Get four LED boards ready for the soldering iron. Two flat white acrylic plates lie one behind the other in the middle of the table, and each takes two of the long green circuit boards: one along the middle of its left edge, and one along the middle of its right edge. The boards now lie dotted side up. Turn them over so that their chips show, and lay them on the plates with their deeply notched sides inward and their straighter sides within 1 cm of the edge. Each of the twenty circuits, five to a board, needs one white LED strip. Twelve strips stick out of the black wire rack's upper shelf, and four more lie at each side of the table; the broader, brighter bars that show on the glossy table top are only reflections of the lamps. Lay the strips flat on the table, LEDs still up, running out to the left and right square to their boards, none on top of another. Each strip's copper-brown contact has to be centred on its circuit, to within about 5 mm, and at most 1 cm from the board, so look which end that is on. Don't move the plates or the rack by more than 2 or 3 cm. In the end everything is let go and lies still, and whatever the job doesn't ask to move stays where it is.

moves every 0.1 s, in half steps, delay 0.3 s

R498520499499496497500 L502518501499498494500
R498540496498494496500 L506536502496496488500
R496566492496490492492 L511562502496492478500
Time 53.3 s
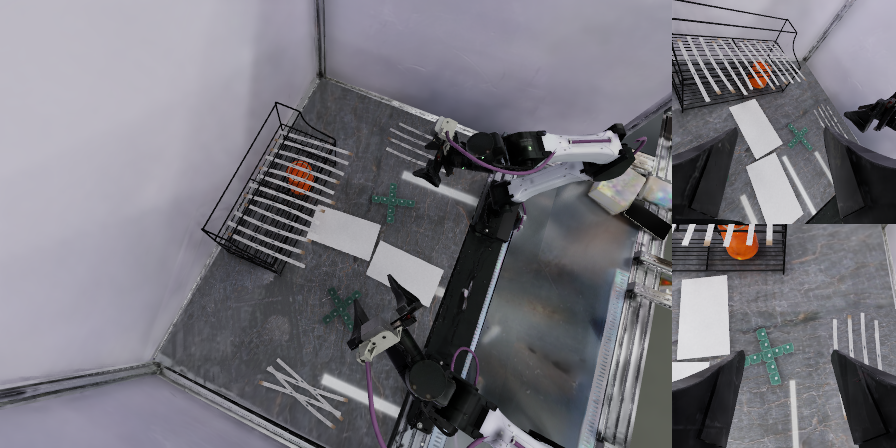C572 R559719366421547539541495591081 L520683274450509586575454548081

R490572493494486494492 L512578503494490472500
R486568493494484498494 L514578500496488471500
R482566491494482501494 L513576499497486469500
R479566488496480502495 L512576501497484469500
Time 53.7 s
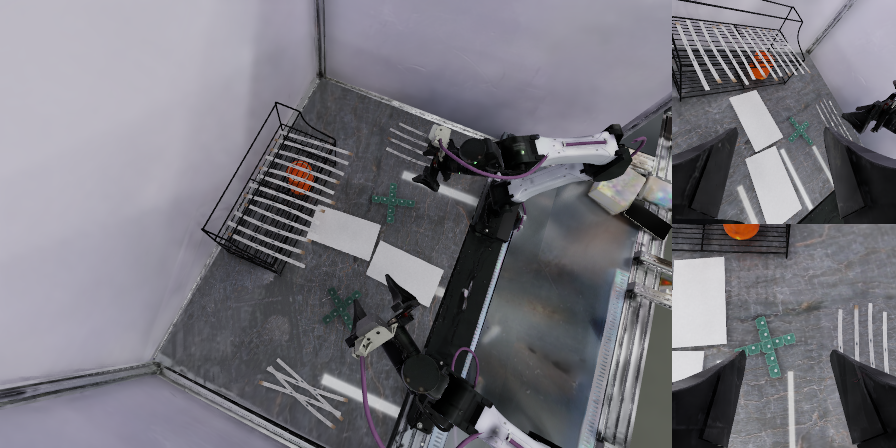C572 R560729365423553536538494592077 L520690275450515585571451550081

R476562489495480504500 L512578501495484468500
R473562489495482504494 L512578501495484468500
R472566488496482502494 L510576499495482468500
R472566488496480499500 L512576501497482469500
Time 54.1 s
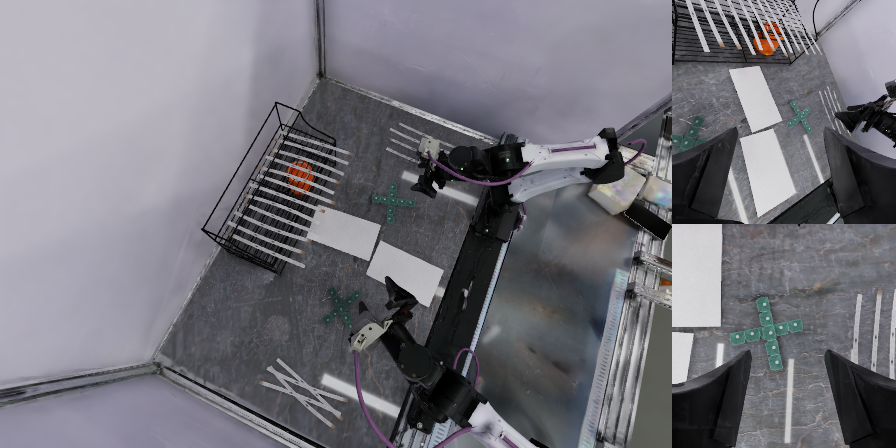C572 R560744364425560528531495595069 L523703275450527582561443556081

R472568491496480502495 L512578501497484469500
R471566493496480502495 L513578499497484469500
R471566490495480504500 L512574501498484470500
R470546492497484505500 L512570503497484472500
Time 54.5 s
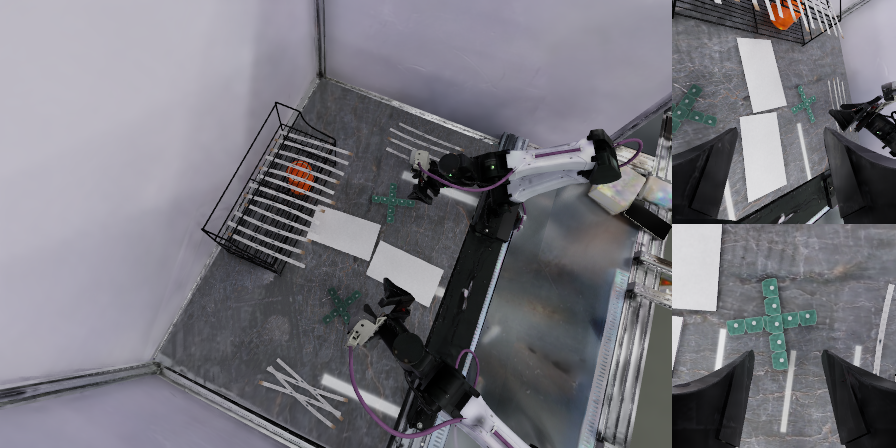C572 R559758362427565520524497597063 L525717276450539577547437562081

R470524494499486509500 L511562505498486474500
R471506497499490512500 L507550504500486478500
R474500499499492512500 L502540504501488481500
R480504501501494510500 L501532506502490487500
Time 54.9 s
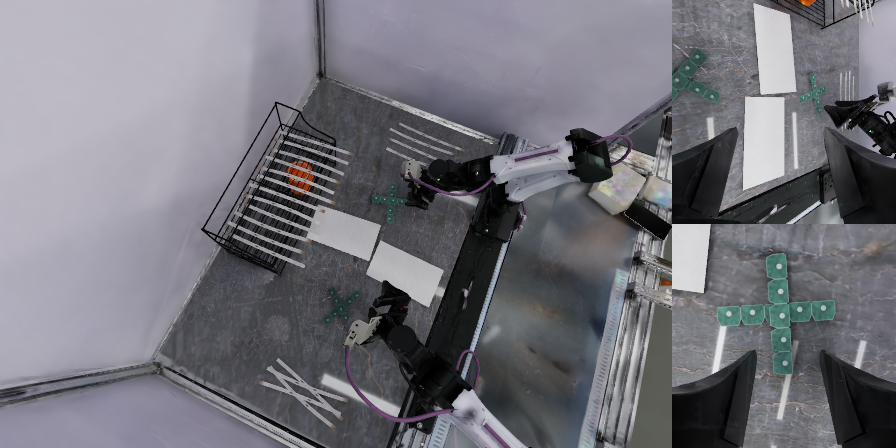C572 R559771361430570513517499599059 L527730275452550573533434567081

R484500502502496508500 L498516506503492492500
R486496503503496507500 L500512507504494493500
R485490504503498507500 L497508508503494495500
R488490504501498506500 L497508508503494495500
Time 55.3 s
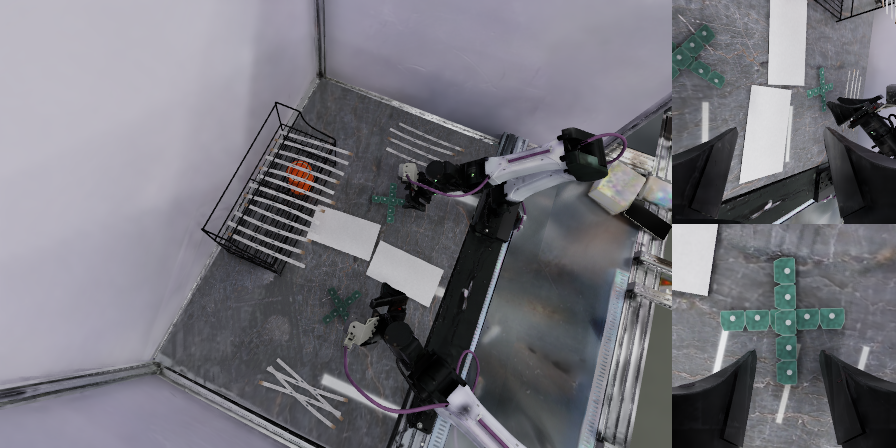C572 R557774360428569510513500599059 L529738275455556569523433570081

R488490504501498506500 L499510509503496495500
R488490504501498506500 L499512509503496495500
R489490505501498506500 L499512509503496495500
R491492503 L499502509
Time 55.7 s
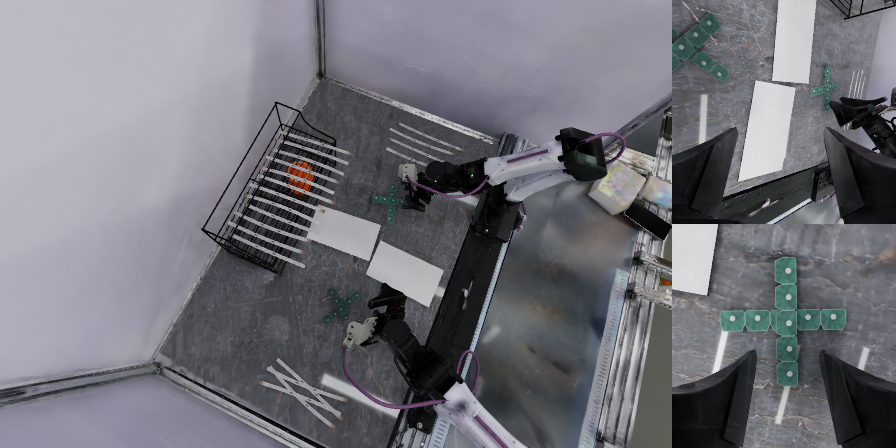C572 R557774360428569509513500599059 L529741275456559567519432571081

R493494503 L496496509
R496496499 L496492509505498503500
R497496501 L494492508505498503500
L496492507
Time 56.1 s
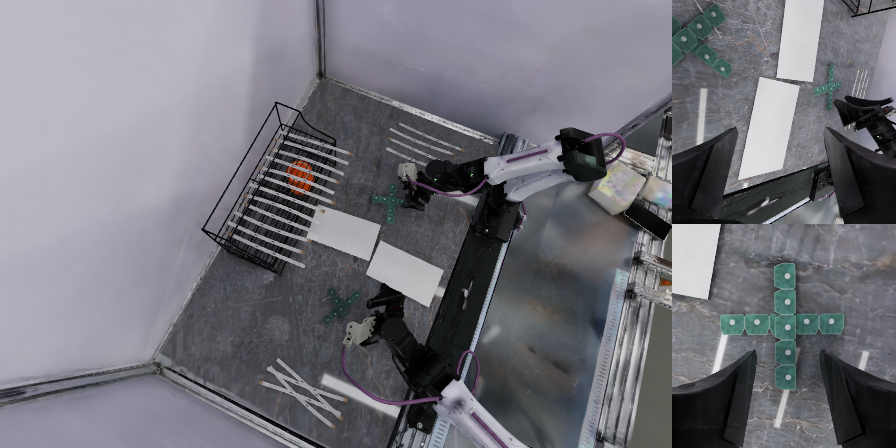C572 R556773361426567509512500599059 L530743275457561566515433572081

L496492507
L497494505
L497494505
L499498502
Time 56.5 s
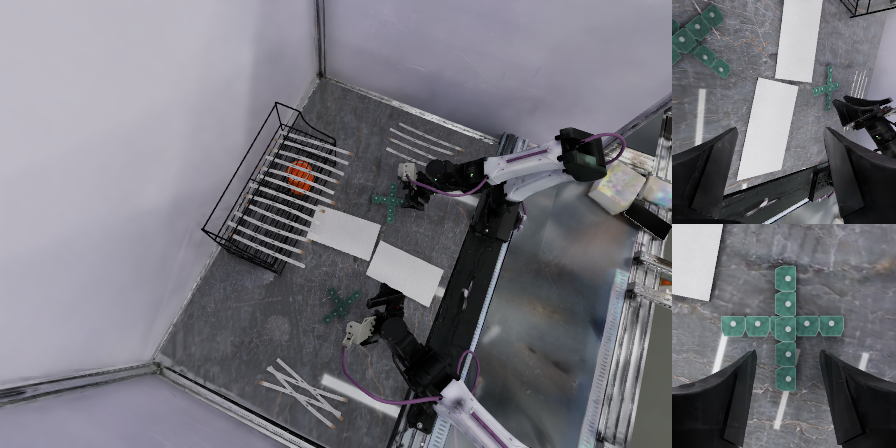C572 R556773361426567509512500599059 L530743275457561567515432572081

hold
hold
hold
hold
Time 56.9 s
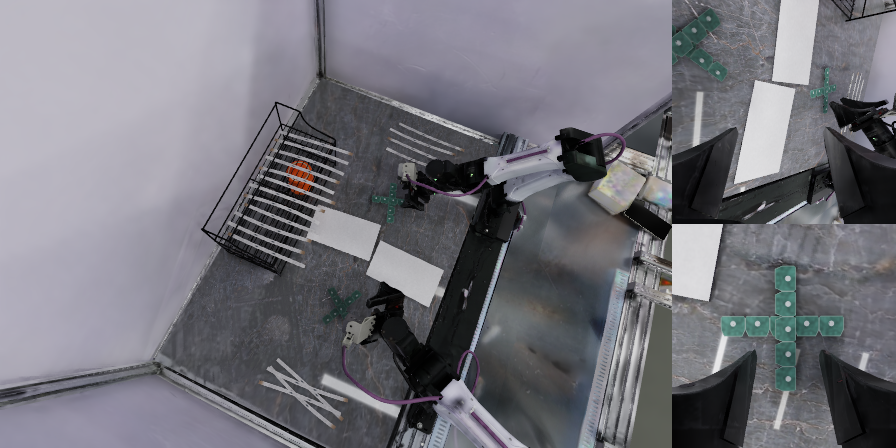C572 R556773361426567509512500599059 L529742276456559567515431571081

hold
R501510498500500500492
R501522498500500500492
R502532497500500500488
R505540496500500500493
R511542495500500500495
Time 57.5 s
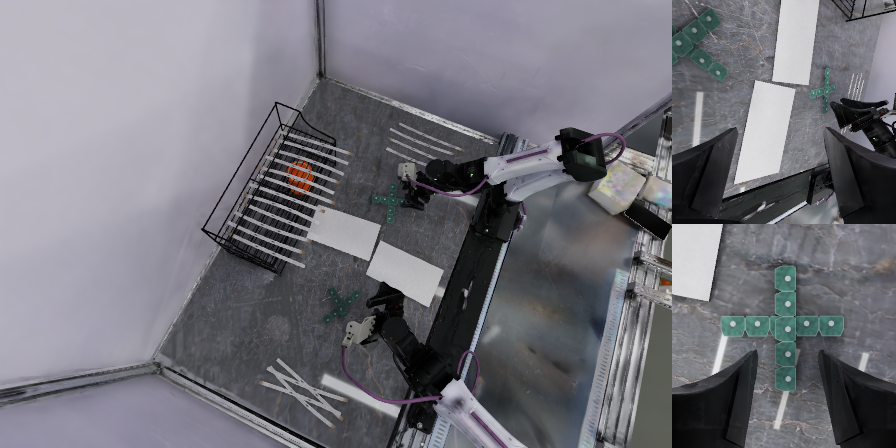C572 R556773361426567509512500599054 L529743276455559567515431571081

R511538495
R509530494
R507528493
R509530494
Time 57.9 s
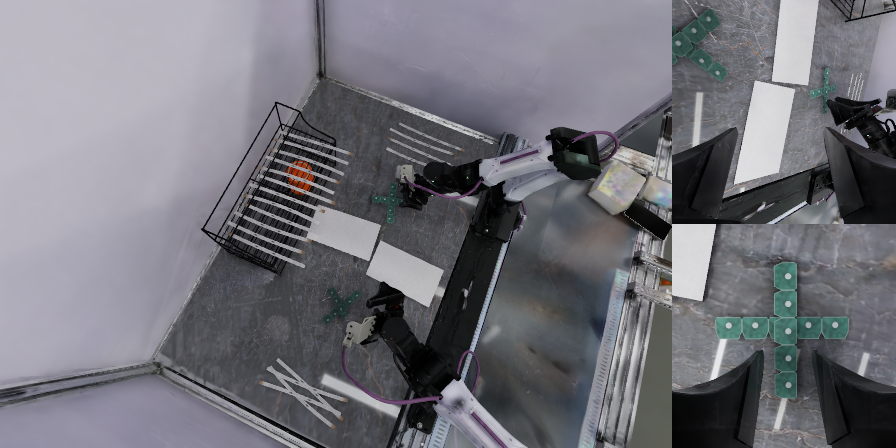C572 R555777361426567509512500599045 L529742276455559567516431571081

R512530493
R513526494
R512522493
R513520494
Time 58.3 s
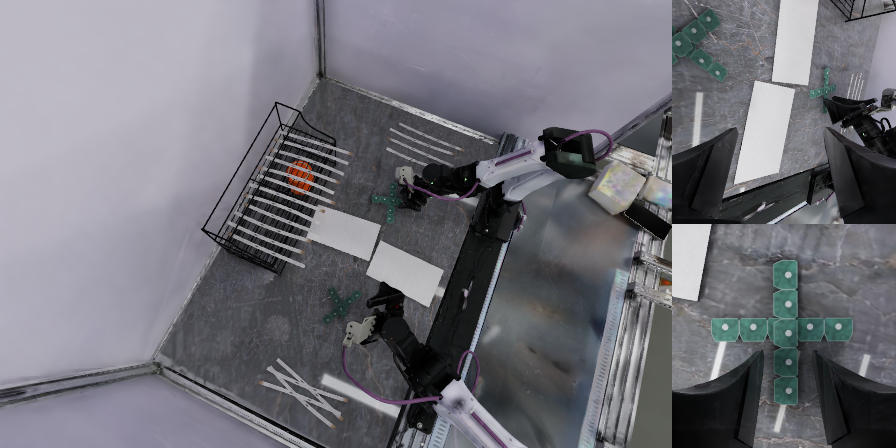C572 R555780361426566509512500599045 L529742276455559567516431571081

R513520494
R516518494
R516518494
R516518494
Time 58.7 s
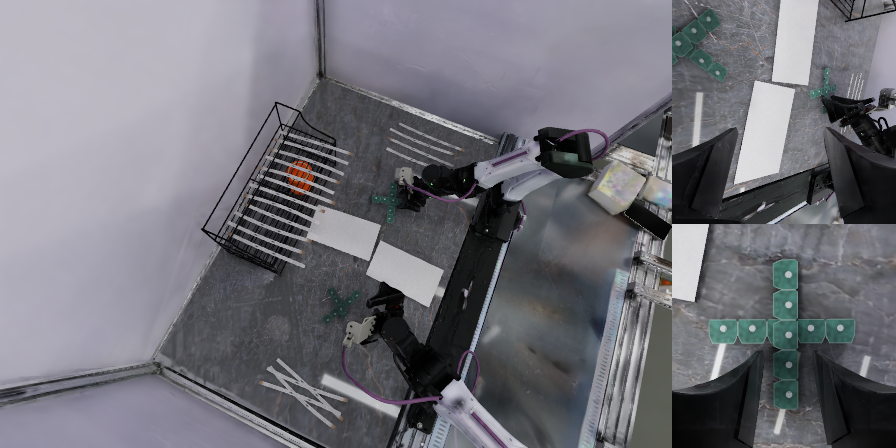C572 R554781361425566509512500599045 L529742276455559567516431571081

R516518494
R513516494
R508510496
R502502497
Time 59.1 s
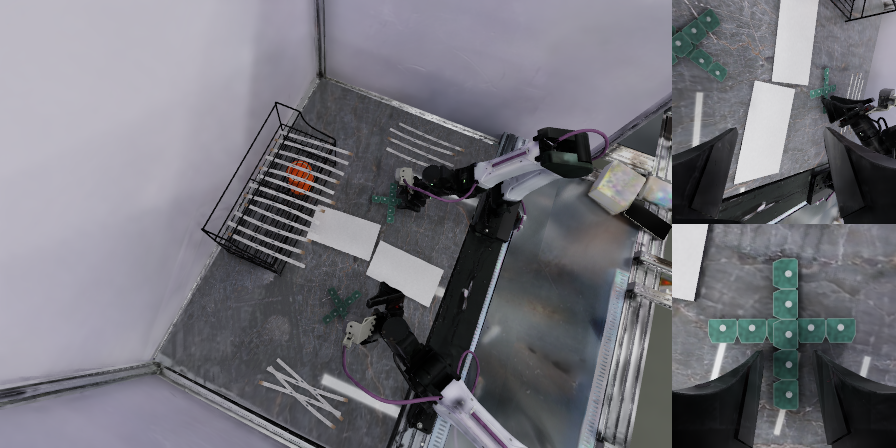C572 R555782361425566509512500599045 L529742276455559567516431571081

hold
hold
hold
hold
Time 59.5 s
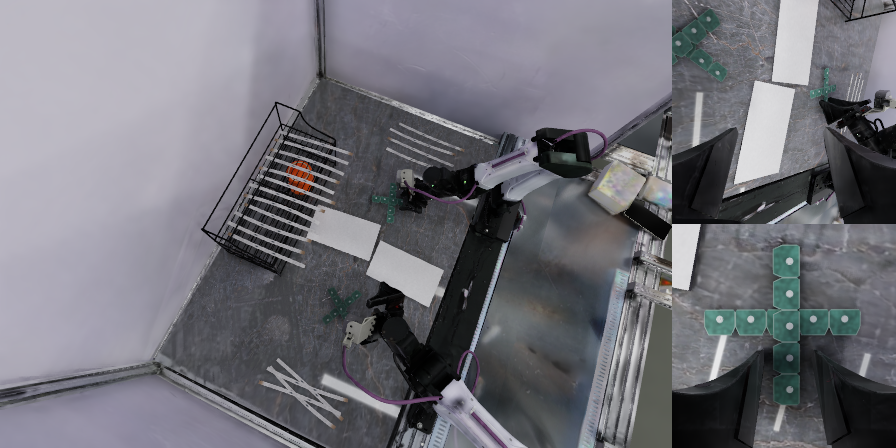C572 R556783360426567508511500599045 L529742276455559567516431571081

hold
R500502500
R500504500
hold
R502504501
R502504501
R502504501
R502504501
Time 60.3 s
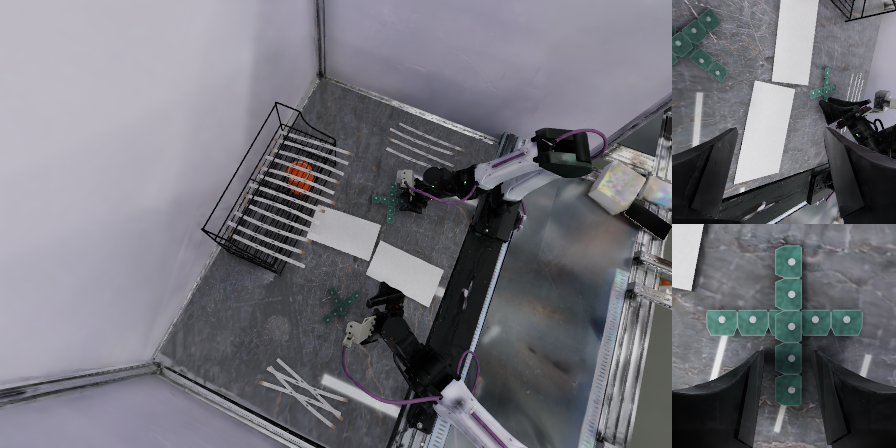C572 R556783360425566508511500599045 L529742276455559567515431571081

R502504501
R503504502
R504504501
R504504501
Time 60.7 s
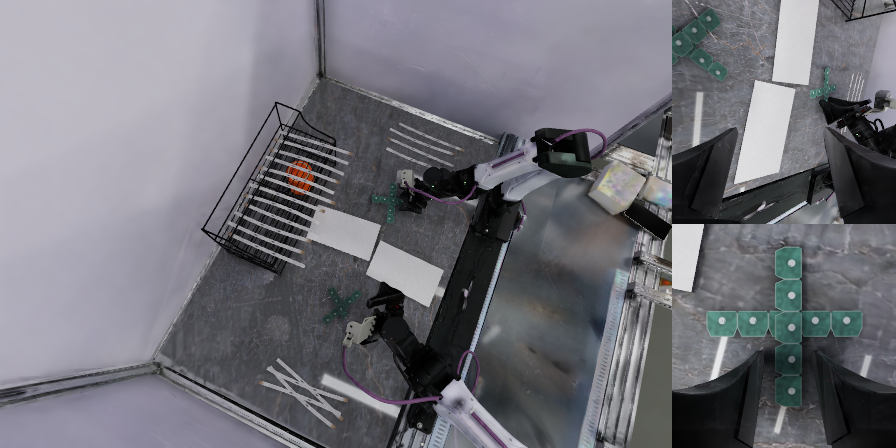C572 R556783360425566508511500599045 L529743276455559567515431571081

R504504501
R504504501
R504504501
R504504501
R504504501499500497460 L503498507507500497500
R504504501501500498460 L507498514512498493500
R503502499499500497469 L514496529525496488500
R503502499499500497478 L516488544538492482500
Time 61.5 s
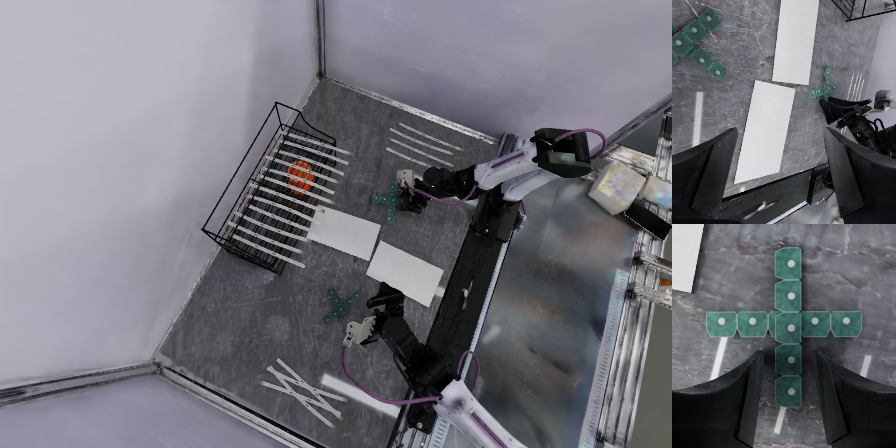C572 R556783360425566509512500599038 L529743276455559567515431571081

R503502499499500497478 L518480555548490479500
R503502499499500497478 L517470562553488478500
R503486499500500500490 L515462563558488478500
R503470499 L514456565560488478500
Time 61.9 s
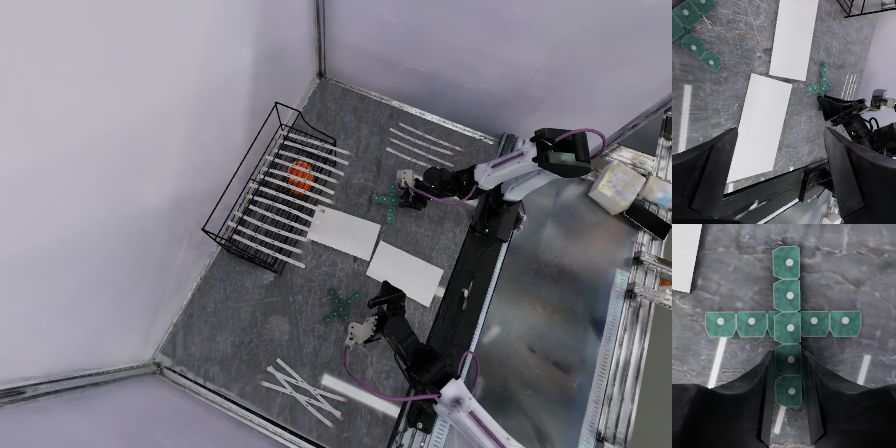C572 R556783360425566509512500599023 L532746278458558570509426567081

R502442497498500506490 L513454564562486476500
R493414496498500511490 L510452564562486476500
R476400486488504518490 L508452563562486476500
R463398476477506520490 L505450561562484476500
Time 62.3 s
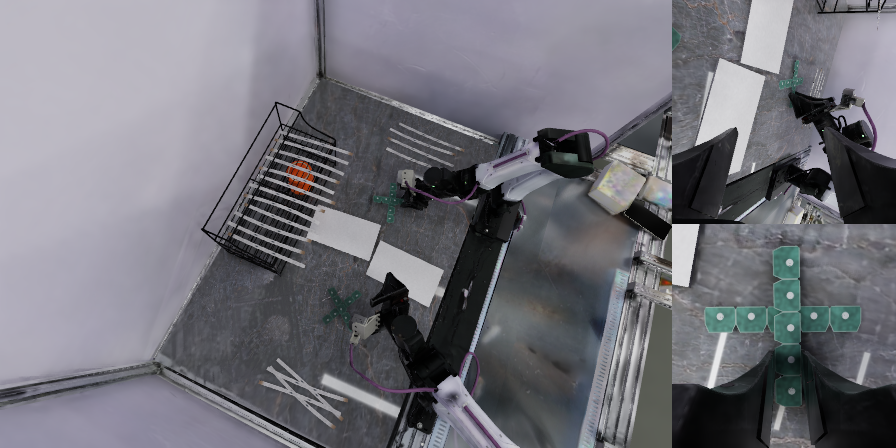C572 R558783360427568509512500599023 L537747285461548579496414551081

R463418458463510516490 L500450550555484482500
R466434446452510514490 L495444543549484487500
R463436437446512517490 L487440527539486495500
R458432433442512522490 L483442518532488499500
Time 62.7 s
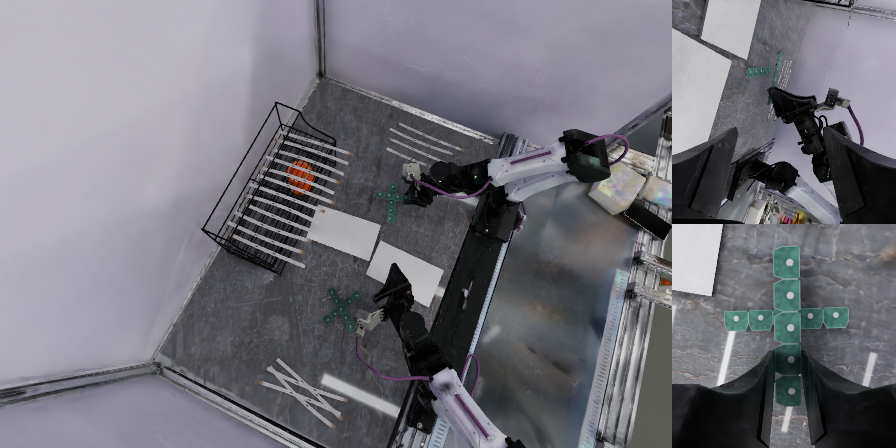C572 R558773359425566508515505599023 L541748293464536586482407532081

R454424433441514523490 L484456509522490500500
R449418432439514527490 L488472504514492500500
R446412433439514527490 L491480503511494502500
R445412432438514528490 L491484503509496501500
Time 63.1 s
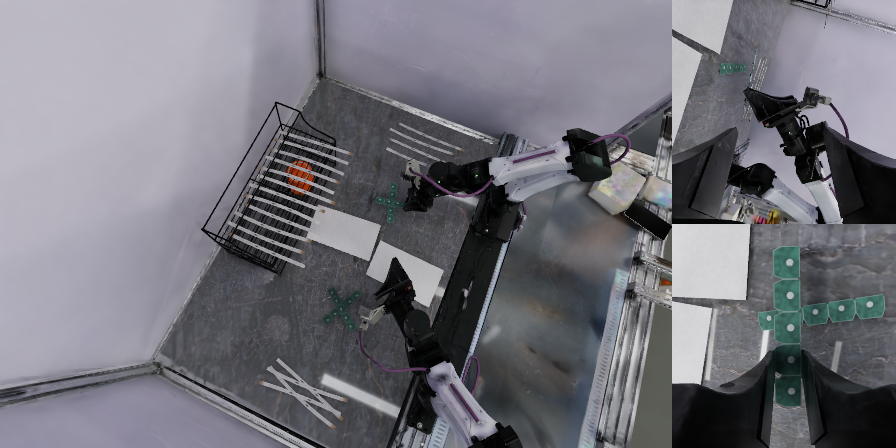C572 R557771352426567499523527593023 L542744297462526589476404518081

R442408432437514530490 L493486503506498502500
R440404431437514533490 L496492502
R442404432438516531490 L497496501
R445408432437514530490
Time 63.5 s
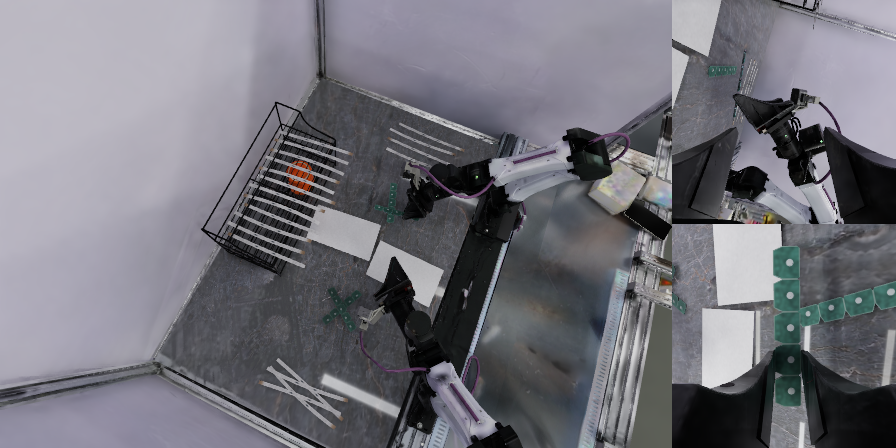C572 R555768343424564489531551580023 L541742297460522589476404513081

R448412434436516527490
R450414435436516527490
R454416436436516527490
R457420438436516527490
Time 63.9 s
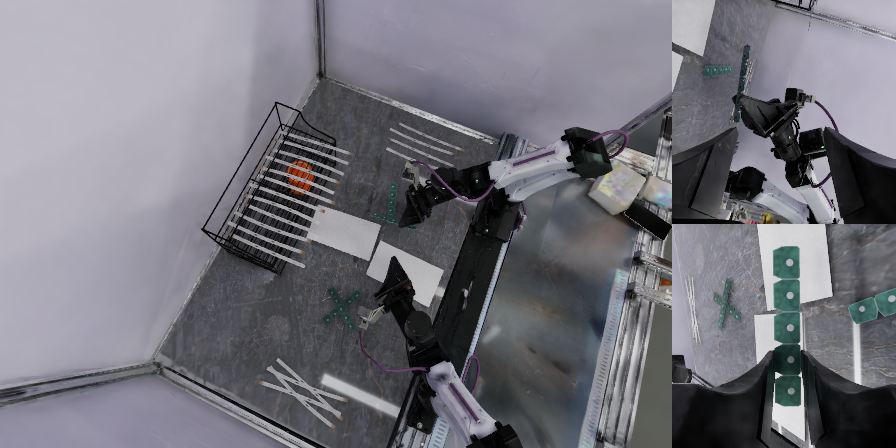C572 R551762335419555481534572561023 L541741298460521589477403512081

R460422442437518525490
R461422447440518525490
R464426464454516525490
R466428472459516525490
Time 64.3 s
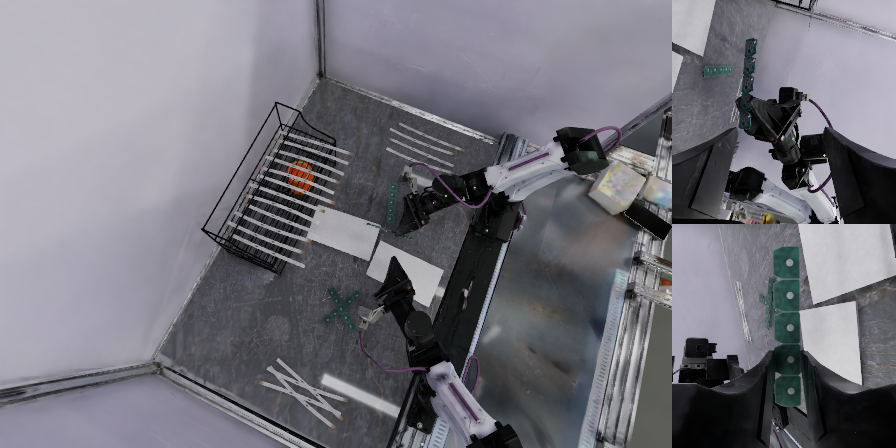C572 R547757325415546472535586536023 L541741298460521589476404512081

R470432477464514524490
R472436477466512523490
R477440480471510522490
R478442486474510521490
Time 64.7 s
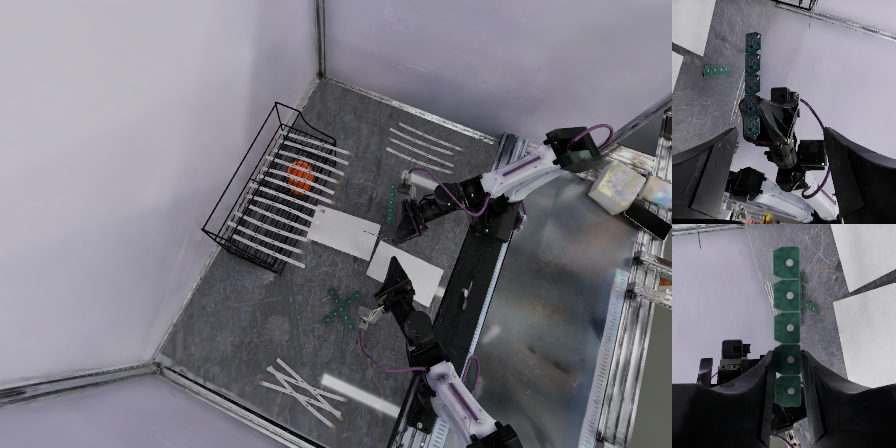C572 R544753318412538470535593515023 L541741298460521589476404512081

R480444487477510520490
R481446485478508519490
R484448484478508519490
R484450487481506518490
